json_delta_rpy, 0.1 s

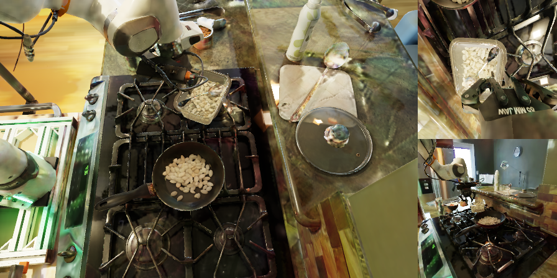R 512 222 116, 14 -6 -99, -92 37 -15, 33. Camera 559 -309 798, 3 46 -89, 100 -5 0

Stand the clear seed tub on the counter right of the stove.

{"arm": {"position": {"x": 1.4, "y": 0.2, "z": -0.7}, "rotation": {"roll": 0.2, "pitch": 0.0, "yaw": 0.2}, "grip": 0.34}}
